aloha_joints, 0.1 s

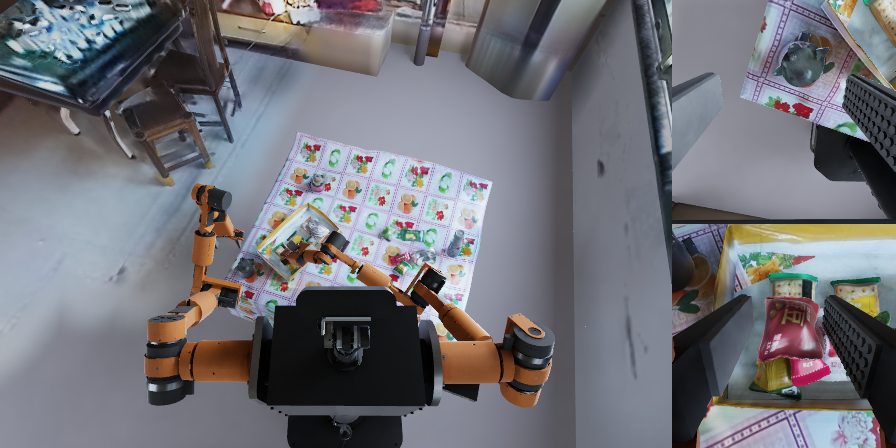R joints 145 -110 -146 -53 27 61 11, 482 216 99, 44 47 -77, 74 -68 1, 44. L joints -120 -87 103 -109 -13 138 -21, 453 408 209, -2 1 -100, 1 -100 -1, 72. Camera -143 2 1418, 49 2 -87, 1 -100 -2
[-2.088, -1.518, 1.801, -1.905, -0.234, 2.408, -0.359, 0.99, 2.523, -1.927, -2.547, -0.924, 0.472, 1.058, 0.200, 0.61]

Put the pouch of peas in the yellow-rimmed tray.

[-2.088, -1.518, 1.801, -1.905, -0.234, 2.408, -0.359, 0.99, 2.532, -1.926, -2.534, -0.959, 0.465, 1.096, 0.217, 0.60]
